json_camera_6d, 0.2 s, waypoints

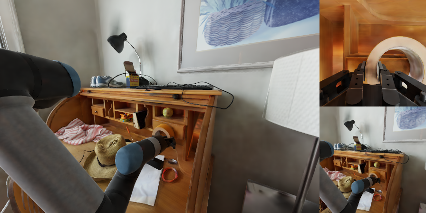R 52 170 541, 52 6 85, -85 -11 52, 20. Camera 436, 1 -98 -19
{"arm": {"position": [0.052, 0.170, 0.541], "rotation": [-0.125, 0.992, 0.009, -0.847, -0.112, 0.519], "gripper": 0.020}}

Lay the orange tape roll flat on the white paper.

{"arm": {"position": [0.047, 0.164, 0.527], "rotation": [-0.118, 0.993, 0.009, -0.848, -0.106, 0.520], "gripper": 0.000}}
